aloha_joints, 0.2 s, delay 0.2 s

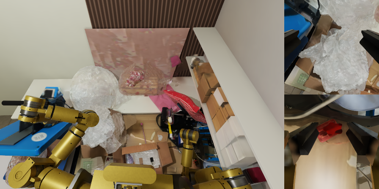R joints -82 100 104 -117 -52 127 53, 269 -457 38, -21 -46 -86, -95 -11 29, 48. L joints -16 106 46 113 -89 122 41, 398 477 414, 54 3 -84, 53 -79 31, 91. Camera -102 -38 1292, 63 4 -77, 6 -100 1
[-0.271, 1.855, 0.795, 1.980, -1.560, 2.133, 0.718, 1.00, -1.426, 1.750, 1.821, -2.040, -0.904, 2.209, 0.931, 0.52]

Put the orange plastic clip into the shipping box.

[-0.271, 1.855, 0.795, 1.980, -1.560, 2.133, 0.718, 1.00, -1.426, 1.750, 1.821, -2.041, -0.905, 2.209, 0.932, 0.04]
